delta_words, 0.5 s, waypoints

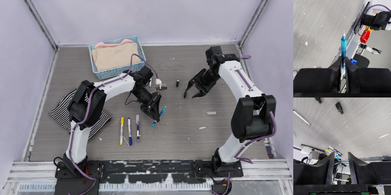R 192 803 478, -28 95 15, 67 31 -67, 37. L 33 849 369, 69 56 -46, 47 -83 -31, 8. Camera 949, -2 87 49, 100 2 0

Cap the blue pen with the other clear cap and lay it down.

R right 85 down 28 near 21 tipnear 9 cw 25 tipright 7 open 1 L left 13 up 15 near 34 tipnear 3 cw 11 tipright 2 close 8
